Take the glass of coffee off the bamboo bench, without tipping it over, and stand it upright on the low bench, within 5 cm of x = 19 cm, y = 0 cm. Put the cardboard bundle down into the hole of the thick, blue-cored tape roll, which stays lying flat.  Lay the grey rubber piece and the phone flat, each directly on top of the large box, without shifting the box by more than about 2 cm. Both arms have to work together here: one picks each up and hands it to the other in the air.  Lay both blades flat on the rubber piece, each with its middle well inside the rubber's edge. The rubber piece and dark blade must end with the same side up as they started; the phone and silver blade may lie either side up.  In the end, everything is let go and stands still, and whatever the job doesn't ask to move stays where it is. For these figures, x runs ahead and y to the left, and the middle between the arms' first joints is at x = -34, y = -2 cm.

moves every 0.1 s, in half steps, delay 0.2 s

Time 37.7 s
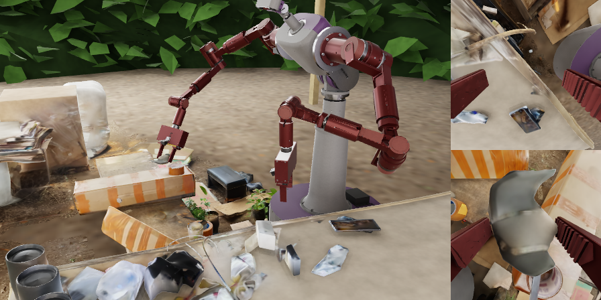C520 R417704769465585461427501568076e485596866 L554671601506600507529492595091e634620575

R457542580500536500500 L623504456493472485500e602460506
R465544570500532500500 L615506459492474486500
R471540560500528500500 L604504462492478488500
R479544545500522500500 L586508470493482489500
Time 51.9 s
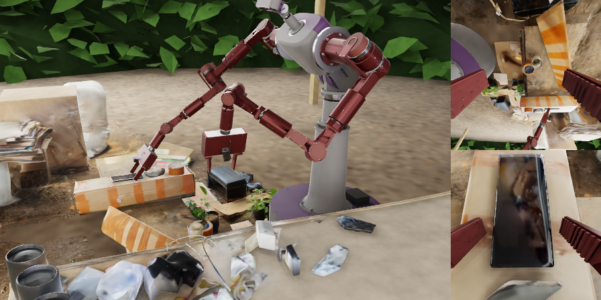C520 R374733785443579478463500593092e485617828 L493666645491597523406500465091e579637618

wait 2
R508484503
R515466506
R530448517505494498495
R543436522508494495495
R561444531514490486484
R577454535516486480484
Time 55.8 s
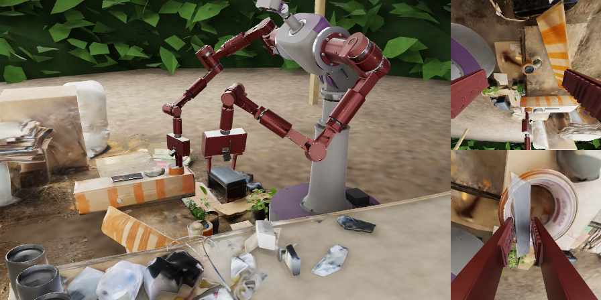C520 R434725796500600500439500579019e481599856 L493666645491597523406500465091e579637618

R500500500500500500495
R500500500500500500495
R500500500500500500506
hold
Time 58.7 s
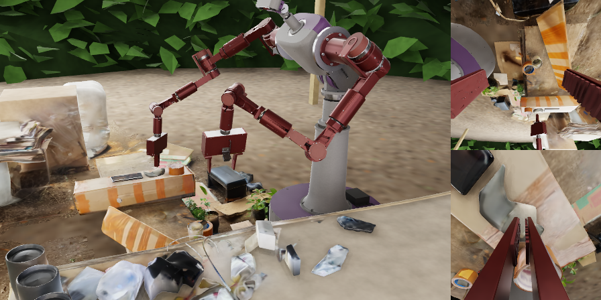C520 R403725800492600500530502595005e477603839 L493666645491597523406500465091e579637618

hold
R500500500500500500506
hold
R500500500500500500506
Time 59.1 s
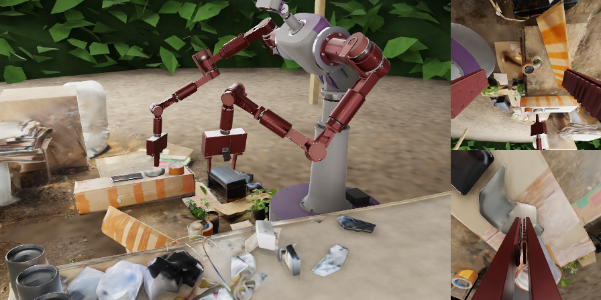C520 R403725800492600500530502595001e477603839 L493666645491597523406500465091e579637618

hold
R508498503495490496540
R515496506488482493540
R521494512483476489521
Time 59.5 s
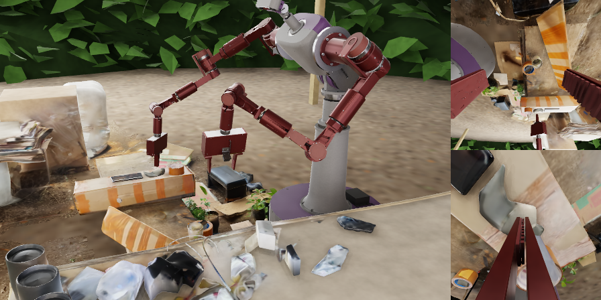C520 R403725800493600499528503596010e477603839 L493666645491597523406500465091e579637618

R526494516481470487500
R527494514481472487500
R525494513481474489500
R516496508486480491500
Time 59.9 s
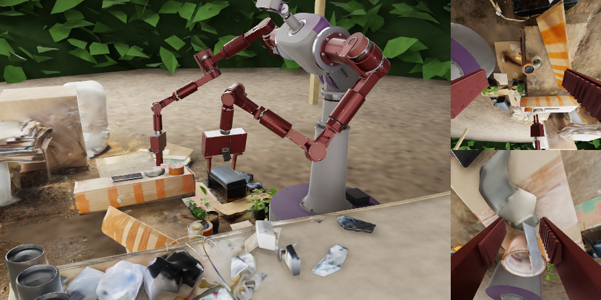C520 R408723801503599486509514599040e478603843 L493666645491597523406500465091e579637618

R511498506492488493500
R504498501496494499500
hold
hold
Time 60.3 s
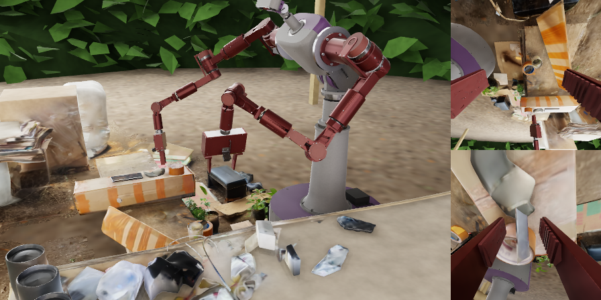C520 R412723804511597479497522598040e479604842 L493666645491597523406500465091e579637618

hold
hold
R506516496498498499495
R508530490498494499495
R506530489498496499492
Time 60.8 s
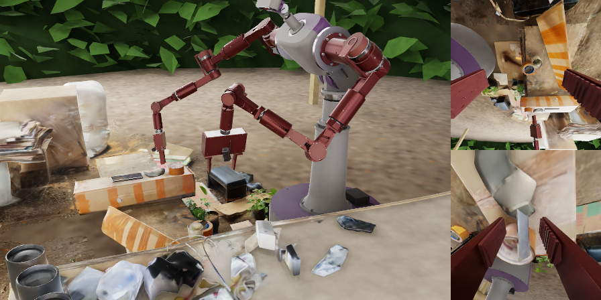C520 R411723804511597478496523597039e479604841 L493666645491597523406500465091e579637618

R505526491500498500493
R502514494
R501504496
hold
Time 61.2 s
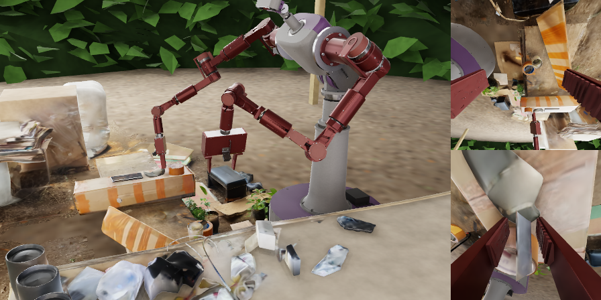C520 R413729802512597477494523597032e478606836 L493666645491597523406500465091e579637618

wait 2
R498500499500500500495
R498500499500500500495
R500500500500500500490
R502500501500500500490
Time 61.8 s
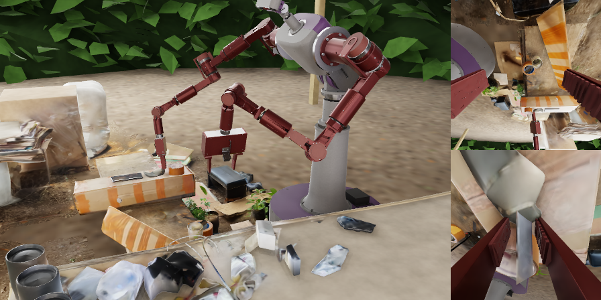C520 R413729802512597478494523597029e478607835 L493666645491597523406500465091e579637618

R500500500500500500490
R500500500500500500490
R500500500500500500492
R500500500500500500495
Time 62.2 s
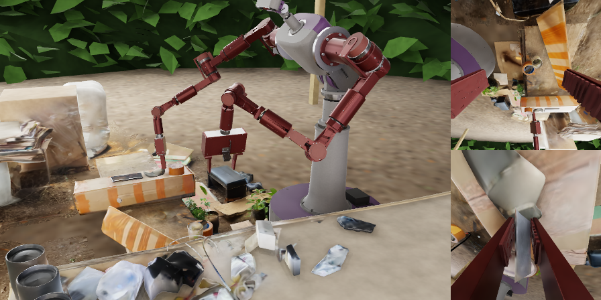C520 R413729802512597477494523597017e478606835 L493666645491597523406500465091e579637618

R500500500500500500495
R500500500500500500505
hold
hold
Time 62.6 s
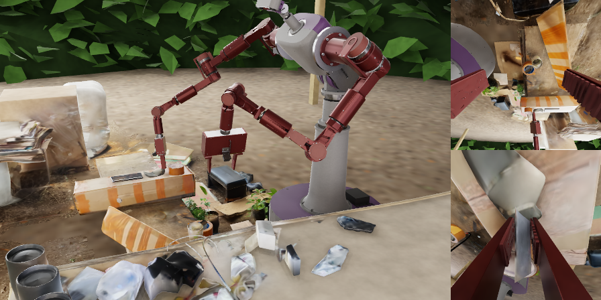C520 R413729802512597477494523597017e478606836 L493666645491597523406500465091e579637618

hold
R496486500
R492470497501504503500
R485474499508512514500
R483482500513516522500
R478492501520524533500
R470494500523534543500
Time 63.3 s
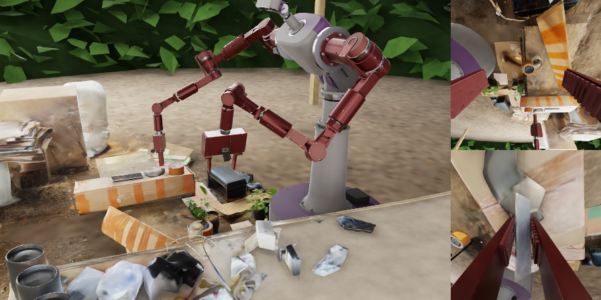C520 R410724800503598480499520598017e480604844 L493666645491597523406500465091e579637618

R473496498524532545500
R474498497525530543500
R475500493519522535500
R480504490516516527500
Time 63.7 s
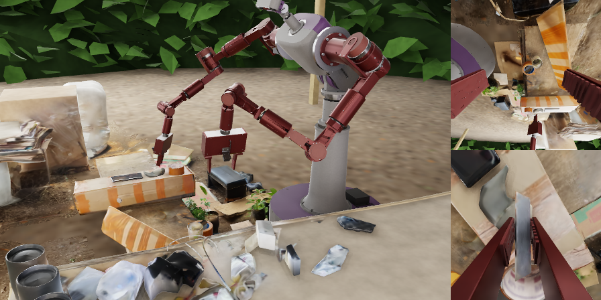C520 R405724801472596501522505597017e482602853 L493666645491597523406500465091e579637618

R487516495511514517500
R491528495507508511500
R495534496504504506500
R500536496
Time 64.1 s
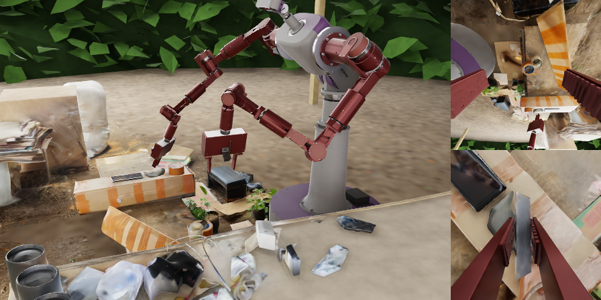C520 R400725799456589514533501594017e480604846 L493666645491597523406500465091e579637618

R501524498
R500514500
R500506500
hold
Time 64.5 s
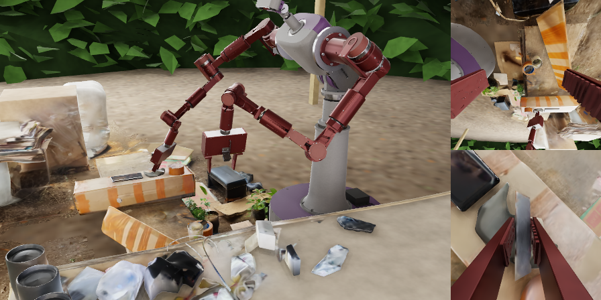C520 R400731799455588516535500594017e481608842 L493666645491597523406500465091e579637618

hold
hold
R500500500500498500514
R500500500500498500512
hold
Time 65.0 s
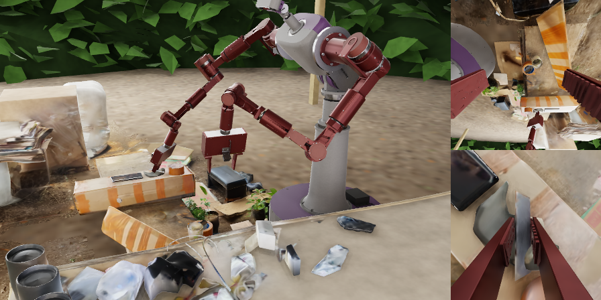C520 R400732799455588516534500594021e481608841 L493666645491597523406500465091e579637618

hold
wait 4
R501480498
R501458496
R507448488
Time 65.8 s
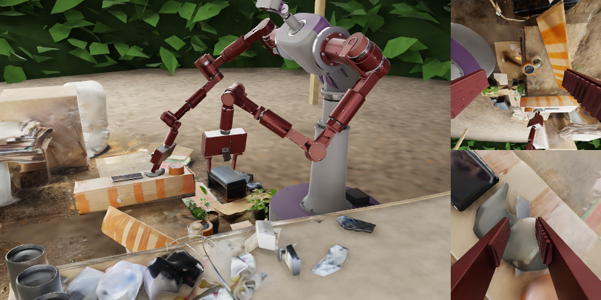C520 R400731799455588516534500594030e481608842 L493666645491597523406500465091e579637618

R513446477499502497500
R525466460
R535480445497500497500
R552494417496498494500
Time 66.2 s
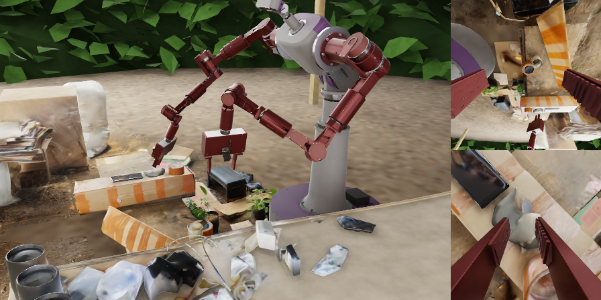C520 R403722795456588516534500594030e480604845 L493666645491597523406500465091e579637618

R562502401498500493500
R567504395499500491500
R570504392496500492500
R571504390496500492500
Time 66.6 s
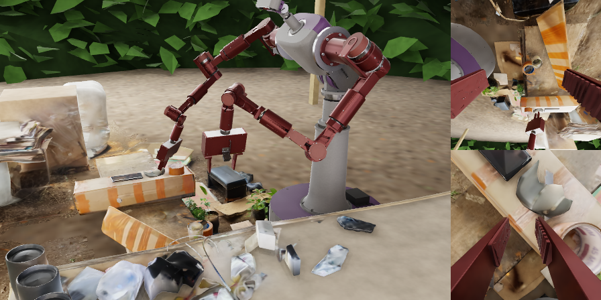C520 R414720778460591515535500594030e479606838 L493666645491597523406500465091e579637618

R573504390496498492500
R571502390496498492500
R571504394497500490500
R568510397496500492500
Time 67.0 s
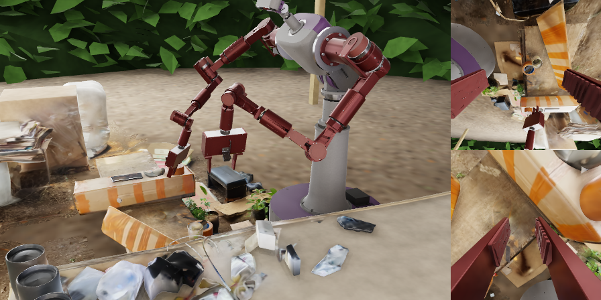C520 R429721755465593512534500594030e480611824 L493666645491597523406500465091e579637618

R564516407498500493500
R557536427498500493500
R549550443496500492500
R542574467496500492500
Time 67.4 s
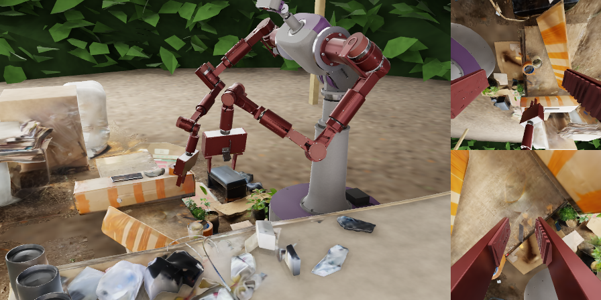C520 R442724735471595510534500594030e484615809 L493666645491597523406500465091e579637618

R537594480496500492500
R534606494498500493500
R529608496498500493500
R522592499
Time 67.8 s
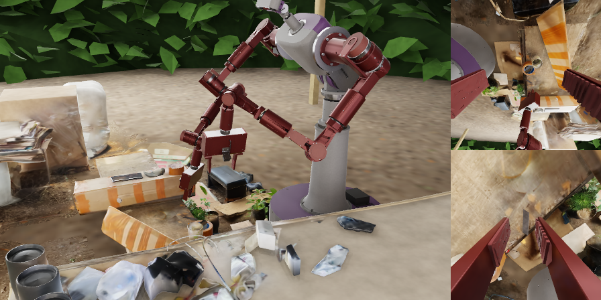C520 R450741729476597509535500594030e492621798 L493666645491597523406500465091e579637618

R516574497
R508550496
R506530496
R503514497
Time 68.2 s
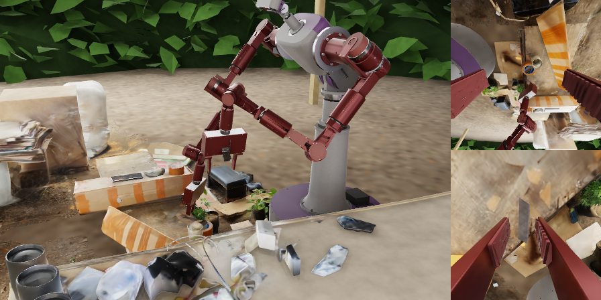C520 R453759729478597508535500594030e501623783 L493666645491597523406500465091e579637618

R502502494
hold
Re497504508
Re497504509
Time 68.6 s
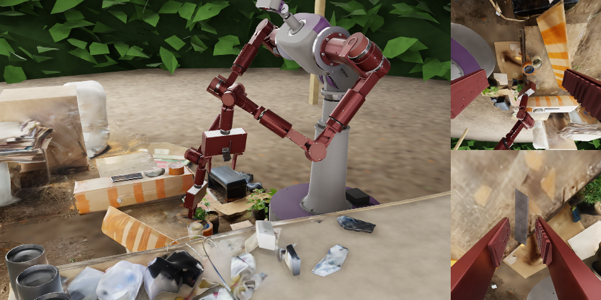C520 R454763729478597508535500594030e504621775 L493666645491597523406500465091e579637618

hold
hold
hold
hold
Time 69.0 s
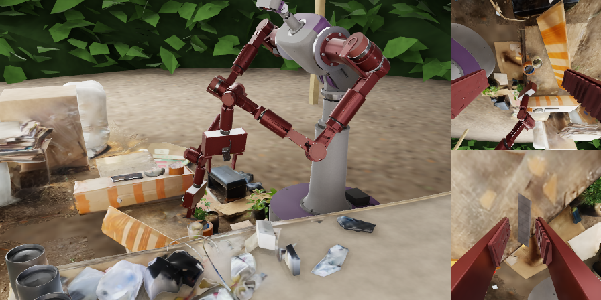C520 R453762729478597508535500594030e504621775 L493666645491597523406500465091e579637618

R498502499498500499500
R498504499
R498504499501502498500e504492482
R499504497
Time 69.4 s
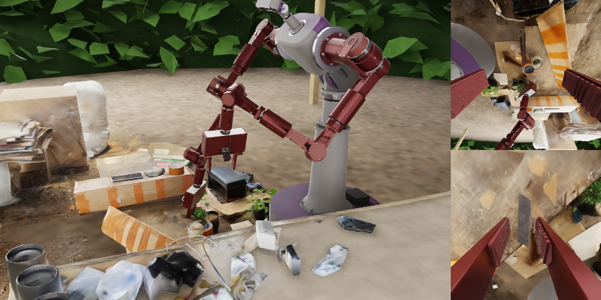C520 R453762729478597508535501594030e504621775 L493666645491597523406500465091e579637618

R500504496
R497504497
R498508499
R500508500500502500500
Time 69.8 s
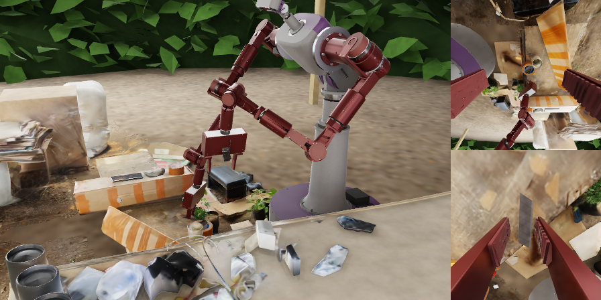C520 R453763728478597508535501594030e505621773 L493666645491597523406500465091e579637618

R500508500
R500506500
R502506501
R500506500
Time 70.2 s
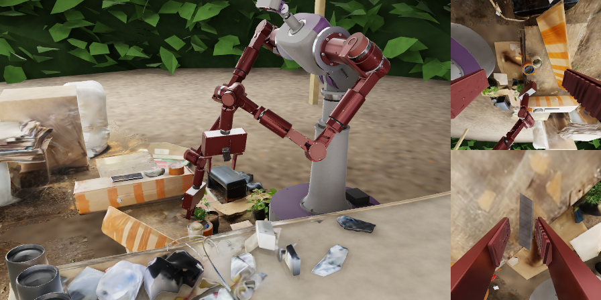C520 R452764728478597508536501593030e508624774 L493666645491597523406500465091e579637618

R500504500
hold
hold
hold
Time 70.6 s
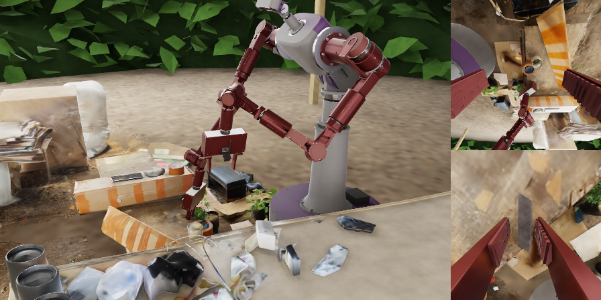C520 R452765729478597508536500593030e510625773 L493666645491597523406500465091e579637618

hold
hold
hold
hold
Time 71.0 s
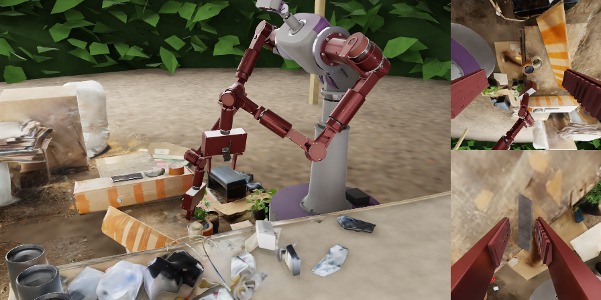C520 R452765729478597508536500593030e510625772 L493666645491597523406500465091e579637618

hold
hold
hold
R502502501
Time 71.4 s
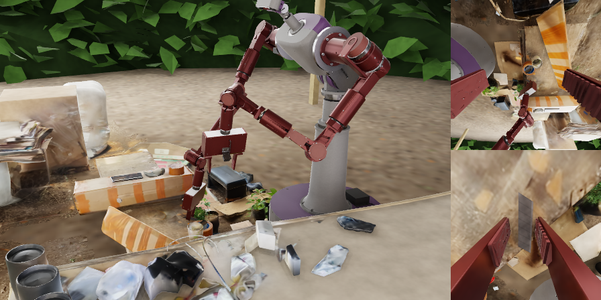C520 R452765729478597508536500593030e510625772 L493666645491597523406500465091e579637618

R502504501
hold
R502504501503502499500
R502504501e510500485
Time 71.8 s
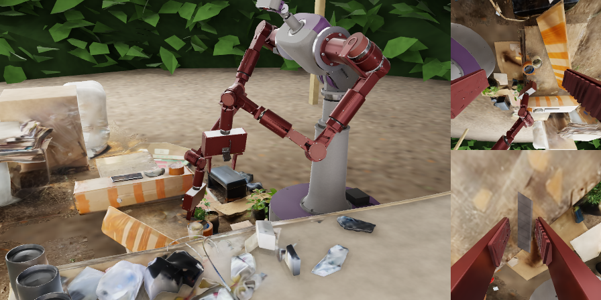C520 R453765729478597508536500593030e511626772 L493666645491597523406500465091e579637618

R504506501
R503504499
hold
hold
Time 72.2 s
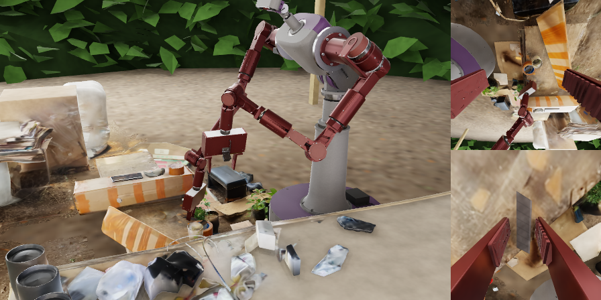C520 R453765729478597509537500593030e512626770 L493666645491597523406500465091e579637618

hold
hold
R500500500500500500495
R500500500500500500495
R502502501500500500492
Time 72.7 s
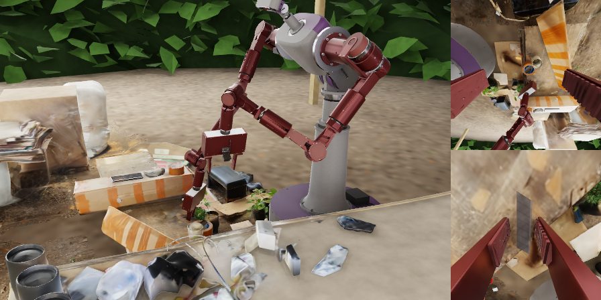C520 R453765729478597509536500593029e512625769 L493666645491597523406500465091e579637618

R500500500500500500492
R500500500500500500492
R500500500500500500492
R500500500500500500492
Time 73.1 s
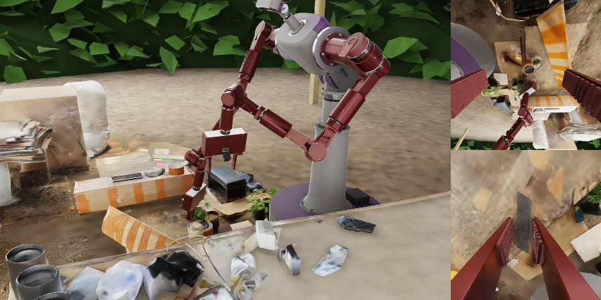C520 R453765728478597508537500593019e512626769 L493666645491597523406500465091e579637618

R500500500500500500493
R500500500500500500495
R500500500500500500495
R500500500500500500506
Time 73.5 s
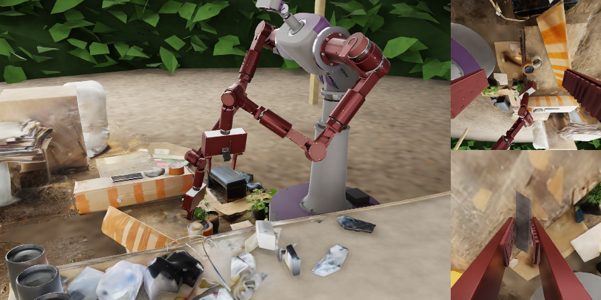C520 R453765728478597508537500593017e512626769 L493666645491597523406500465091e579637618

hold
hold
hold
R491484501503500499500
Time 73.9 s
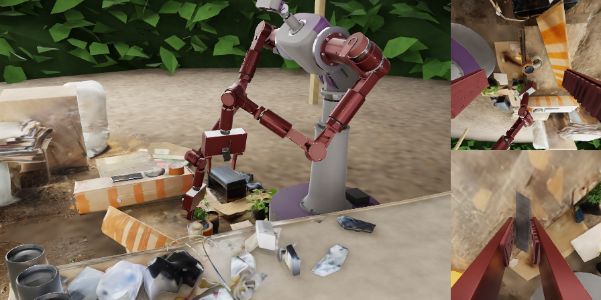C520 R453765728478597508537500593017e513626770 L493666645491597523406500465091e579637618

R492482504500500500500
R492472505e582570543
R476452525e605594567
R474440531e574568564
R456436556498498499500
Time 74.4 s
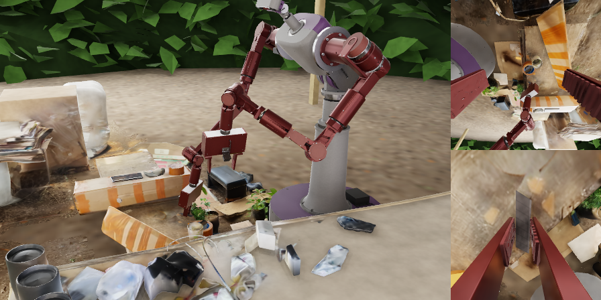C520 R449760731478597509537499593017e518631773 L493666645491597523406500465091e579637618

R443428568
R435424576500498500500
R435424576e480516565
R433424578501498503500e469510567
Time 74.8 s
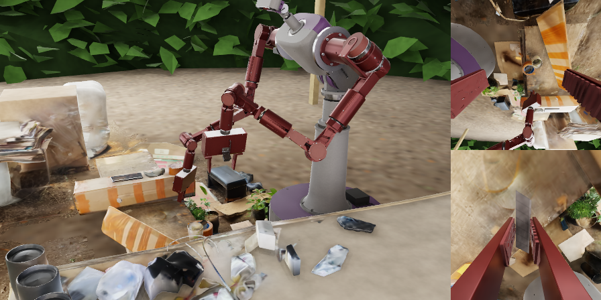C520 R439745742478597508534500594017e526641785 L493666645491597523406500465091e579637618

R432426579
R427438582500498500500
R422448589500498500500
R420466594500498500500
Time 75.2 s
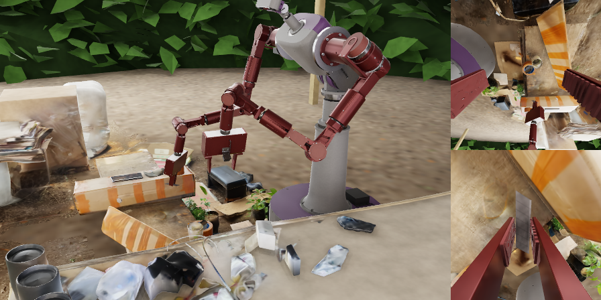C520 R427731759479597508532499595017e521642798 L493666645491597523406500465091e579637618

R420482594e439480561
R424492589500498500500e440476559
R431496583
R449498564
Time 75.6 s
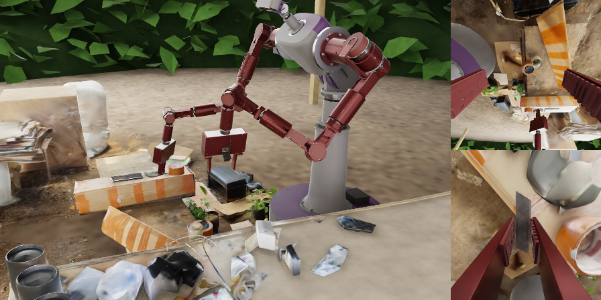C520 R410725778479597507531499595017e510639807 L493666645491597523406500465091e579637618

R458498551499498502500
R472514530
R485528518
R493532506
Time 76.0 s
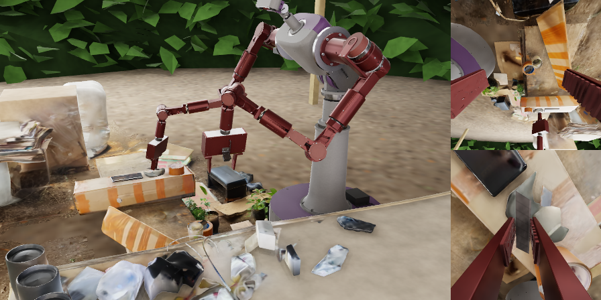C520 R400725790478597507529500596017e502635813 L493666645491597523406500465091e579637618

R497534501
R501522498
R501512498
R500506500
